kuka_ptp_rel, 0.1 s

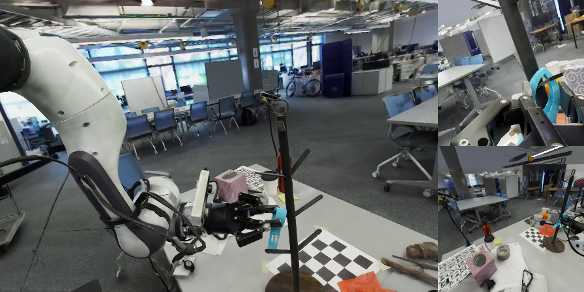R joints -2 23 10 -137 -128 97 1, 619 -108 281, 72 -69 4, -65 -69 -32, 34. Camera 319 -423 609, 47 82 -31, 83 -54 -16

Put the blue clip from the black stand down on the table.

GRIP(0.4)
